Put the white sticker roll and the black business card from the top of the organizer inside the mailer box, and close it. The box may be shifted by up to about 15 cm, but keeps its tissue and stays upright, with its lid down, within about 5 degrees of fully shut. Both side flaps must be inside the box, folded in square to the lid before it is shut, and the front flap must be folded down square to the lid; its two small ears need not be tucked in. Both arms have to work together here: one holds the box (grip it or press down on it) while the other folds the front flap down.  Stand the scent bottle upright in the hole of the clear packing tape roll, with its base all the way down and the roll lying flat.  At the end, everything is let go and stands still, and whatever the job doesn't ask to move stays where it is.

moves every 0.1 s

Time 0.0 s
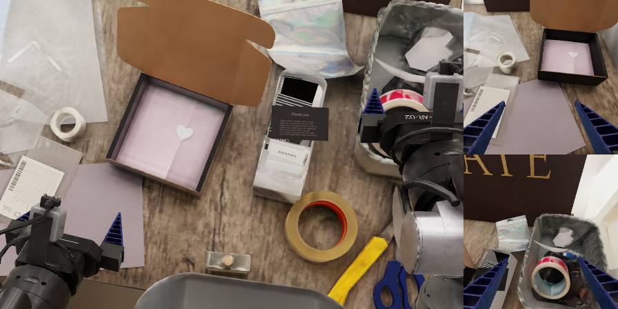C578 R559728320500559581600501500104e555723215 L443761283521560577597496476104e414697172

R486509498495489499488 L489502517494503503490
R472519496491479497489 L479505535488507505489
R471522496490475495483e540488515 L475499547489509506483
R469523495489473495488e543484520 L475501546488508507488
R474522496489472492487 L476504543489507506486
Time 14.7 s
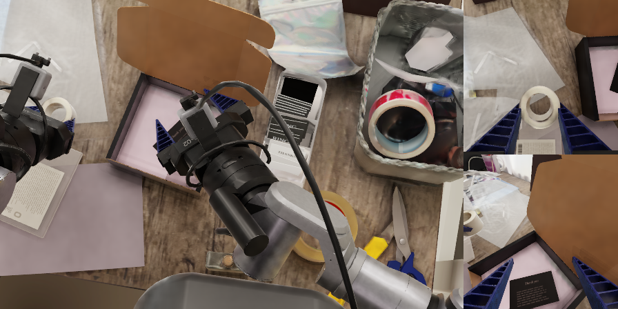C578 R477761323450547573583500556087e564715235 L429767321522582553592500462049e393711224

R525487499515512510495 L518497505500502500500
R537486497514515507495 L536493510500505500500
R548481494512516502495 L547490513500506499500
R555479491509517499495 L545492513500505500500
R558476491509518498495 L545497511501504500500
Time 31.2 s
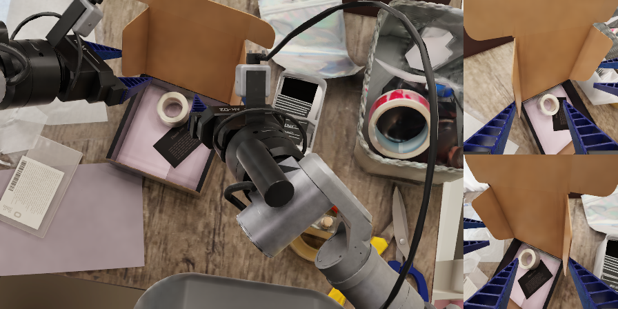C578 R491751324468564570594532514072e558718232 L463751335569565532563467429069e398707251

R483499501 L515498492
R491500501 L508499496
R497500500e503497507 L503500498
Re505497506
hold
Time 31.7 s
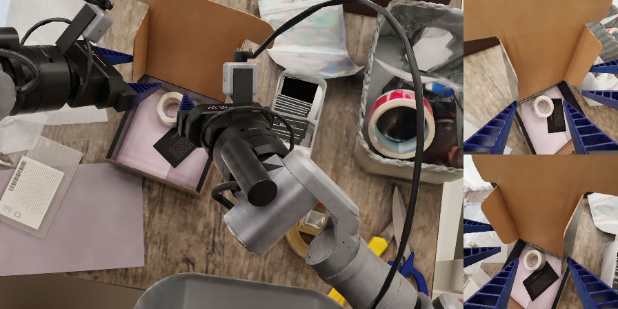C578 R488750325468564570594532514072e557718234 L466750333569565532563467429069e399708251

hold
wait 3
R517497492499501500495 L498498507498494508491
R534493485499501500495 L496495514495488515491
R540499480496503500495 L499488518495487517484
R535506476492505501495 L499490517495487517488
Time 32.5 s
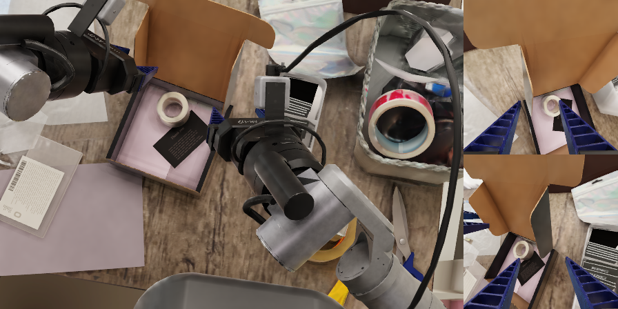C578 R500750317470568567594533509066e565718229 L464750338548580537580478445054e402704258

R531515473487507501495 L500490516495487517482
R530520473484509501495 L501490515494487517487
R517512484491505501495 L502490515494487517481
R506502496499501500495 L501490515494486518487
R500499500501500500495 L501494509497492510493
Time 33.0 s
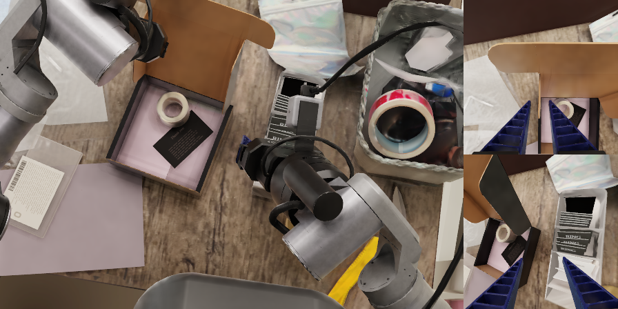C578 R509756309473577558593535496058e569718224 L464746345512592536594501467028e415697275

R500499501500500500495 L502496504
R500499500500500500495 L498500501
R501499500500500500495
R500500500500500500495
R500500500500500500495
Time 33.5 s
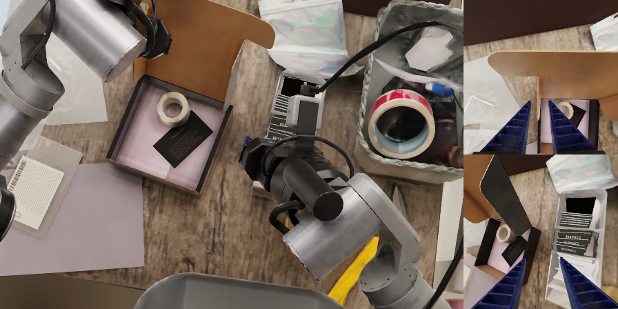C578 R509756309473577558593536496050e569718224 L464745346511593536595502468028e417696276

R500500500500500500495
R500500500500500500495
R500500500500500500495
R500500500500500500495
R500500500500500500495
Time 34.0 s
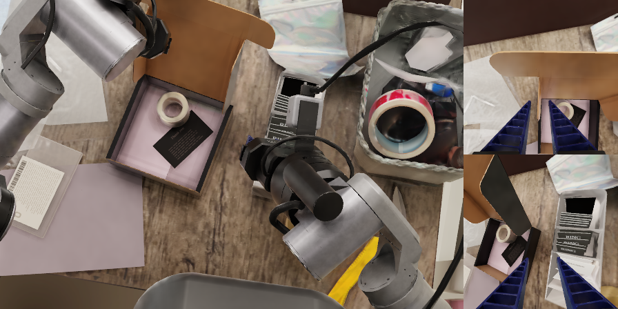C578 R509756309473577558593536496042e569718224 L464745346510593536595502468028e417696276

R500500500500500500495
R500500500500500500495
R500500500500500500495
R500500500500500500495
R500500500500500500495
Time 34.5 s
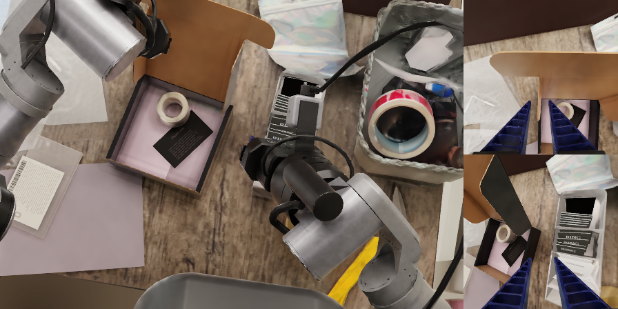C578 R509756309473577558593536496035e569718224 L464745346510593536595502468028e417696276

R500500500500500500495
R500500500500500500495
R500500500500500500495
R500500500500500500495
R500500500500500500495
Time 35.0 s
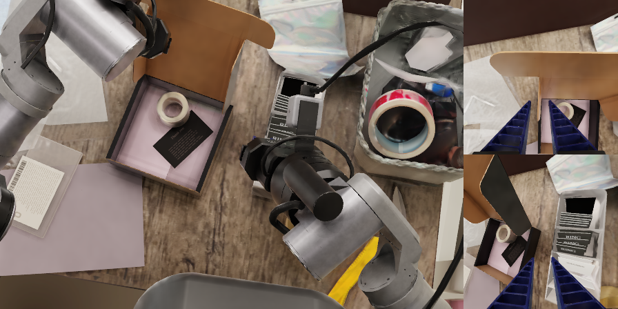C578 R509756309473577558593536496026e569718224 L464745346510593536595502468028e417696276

R500500500500500500495
R500500500500500500495
R500500500500500500495
R500500500500500500495
R500500500500500500495
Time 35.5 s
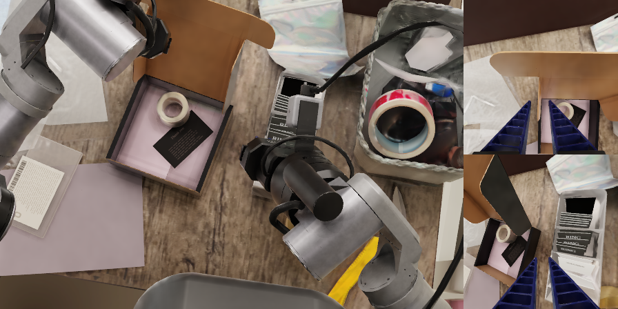C578 R509756309473577558593536496018e569718224 L464745346510593536595502468028e417696276

R500500500500500500495
R500500500500500500495
R500500500500500500495
R500500500500500500495
R500500500500500500495
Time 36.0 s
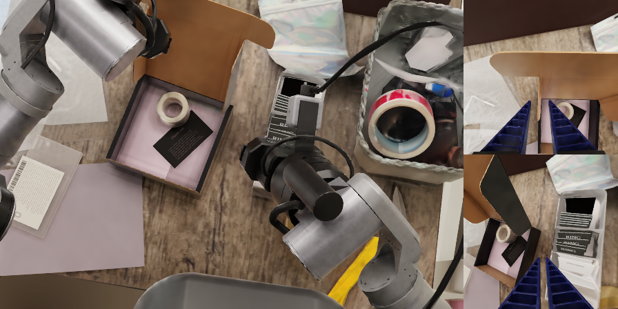C578 R509756309473577558593536496008e569718224 L464745346510593536595502468028e417696276

R500500500500500500495
R500500500500500500495
hold
hold
hold
L500500500500500500492
